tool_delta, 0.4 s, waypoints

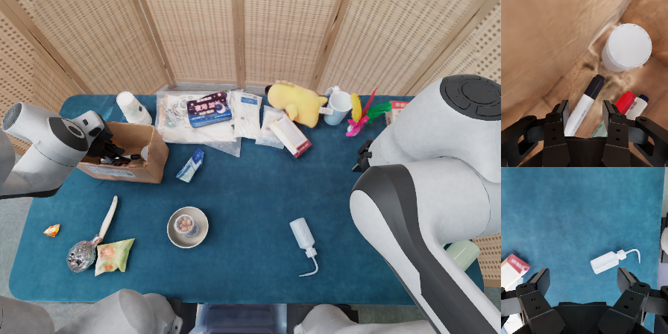R 236 561 168, 1 100 0, -7 0 -100, 76. L -426 822 355, 30 95 12, 62 -10 -78, 40. Camera 861, 0 93 36, 100 0 0

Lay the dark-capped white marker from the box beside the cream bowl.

R500500500500500500500 L499494513498502500501
